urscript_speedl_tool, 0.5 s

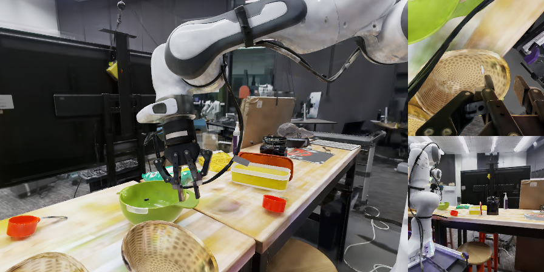R -32 215 450, 18 93 -31, 97 -21 -8, 32. Camera 361, 0 18 98, 100 -1 0

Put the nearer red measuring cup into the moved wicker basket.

speedl(in_tool([0.075, 0.091, -0.009, 0.12, -0.01, 0.28]), a=5)
rq_move(164)
